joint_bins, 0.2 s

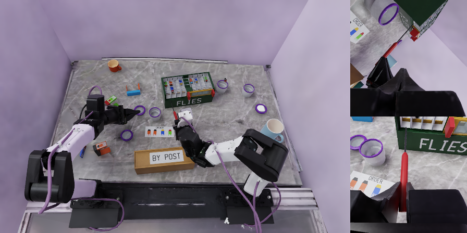R joints 56 97 33 44 40 11, 307 -26 101, 93 26 -26, 27 -96 2, 12. L joints -4 77 39 -3 33 -98, 332 159 161, 59 -59 -55, 71 6 70, 0. Camera -164 16 965, 51 -3 -86, -1 -100 2

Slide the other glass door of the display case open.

128 131 131 129 130 127 0 128 128 128 128 128 128 0
